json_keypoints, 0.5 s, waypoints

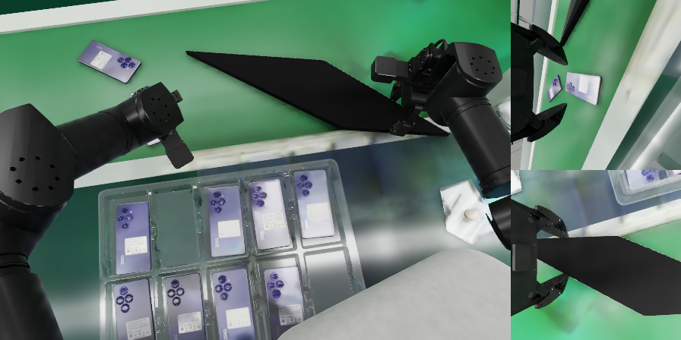R 544 -345 8, 3 9 -100, 96 -28 0, 84. L 640 266 50, 49 22 -84, -40 92 0, 92. Camera 169 72 878, 31 -5 -95, -15 -99 0
{"right": {"points": [541.1, -356.7, 127.1, 494.3, -331.1, 7.6, 594.4, -359.9, 7.7]}, "left": {"points": [581.5, 239.9, 151.3, 617.6, 317.4, 50.0, 662.7, 214.4, 49.7]}}

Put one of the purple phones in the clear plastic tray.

{"right": {"points": [542.0, -348.2, 129.0, 513.1, -327.6, 9.7, 576.4, -346.4, 9.4]}, "left": {"points": [584.4, 244.6, 143.1, 622.7, 320.3, 41.4, 663.7, 215.7, 41.0]}}
